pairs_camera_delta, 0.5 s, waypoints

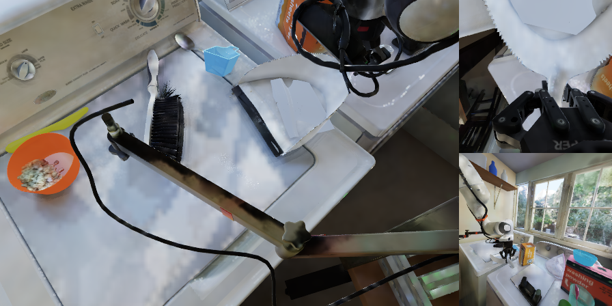R 265 -189 628, 24 35 90, -48 -77 43, 26. Camera 533, 0 -46 -89

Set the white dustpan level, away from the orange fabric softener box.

position x=-8 y=-21 z=+0 rotation rx=+2.8 ry=-1.1 rz=-7.3 grip=-26
